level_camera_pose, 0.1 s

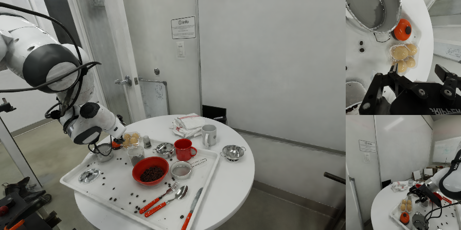R -325 486 834, 4 73 68, -2 -68 73, 85. Camera 610, -5 44 90, 99 11 0
R419622458504573568498432573085

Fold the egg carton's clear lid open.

R419622459505573568498432573085
